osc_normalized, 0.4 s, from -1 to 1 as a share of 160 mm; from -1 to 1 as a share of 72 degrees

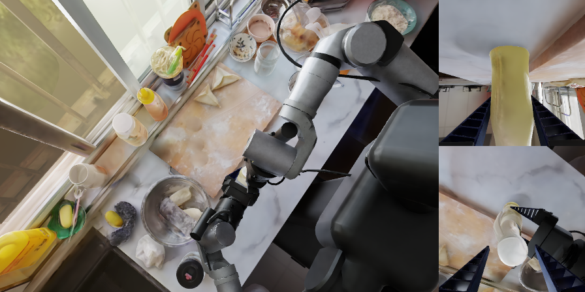R 273 87 195, 0 0 -100, -50 87 0, 76. L 272 81 76, 8 -80 -59, 99 11 -1, 61. Camera 296 225 1039, 12 -17 -98, -81 -58 0

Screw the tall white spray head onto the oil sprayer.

[0.004, -0.003, -0.003, -0.003, -0.003, -0.009, 1.00, 0.000, 0.000, 0.000, 0.000, 0.000, 0.000, 0.60]
